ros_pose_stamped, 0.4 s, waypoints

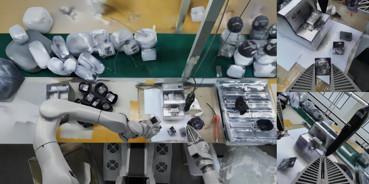R 360 -281 139, 90 23 -38, 42 -71 57, 3. L 368 -101 79, 28 -42 -87, -83 -55 0, 37. Camera 73 -6 1263, 40 2 -92, 5 -100 0
right_pose: {position: {x: 0.3602, y: -0.2805, z: 0.1387}, orientation: {x: 0.745, y: 0.365, z: 0.546, w: 0.116}}
right_gripper: {position: 0.0034}
left_pose: {position: {x: 0.3676, y: -0.1009, z: 0.0791}, orientation: {x: 0.851, y: -0.458, z: 0.228, w: 0.122}}
left_gripper: {position: 0.0368}

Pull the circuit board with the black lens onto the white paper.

right_pose: {position: {x: 0.3674, y: -0.3440, z: 0.1412}, orientation: {x: 0.753, y: 0.335, z: 0.555, w: 0.115}}
right_gripper: {position: 0.0000}
left_pose: {position: {x: 0.3583, y: -0.1194, z: 0.0344}, orientation: {x: 0.841, y: -0.460, z: 0.250, w: 0.137}}
left_gripper: {position: 0.0313}
